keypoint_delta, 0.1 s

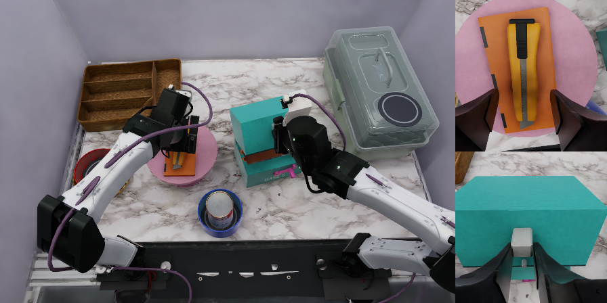R 128 716 460, -27 37 89, 96 -1 29, 22. L -144 787 463, 7 82 57, 99 0 -13, 61. Camera 956, -1 88 48, 100 1 0

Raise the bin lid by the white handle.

R486474543507517493487518488 L500500500496500501504500499
